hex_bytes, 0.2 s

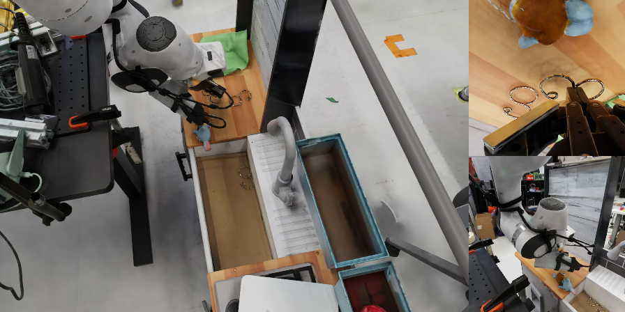R -62 765 589, 23 91 33, -81 0 59, 6. Camera 959, 0 89 45, 100 0 0

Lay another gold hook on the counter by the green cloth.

8207FB848800800800FFF
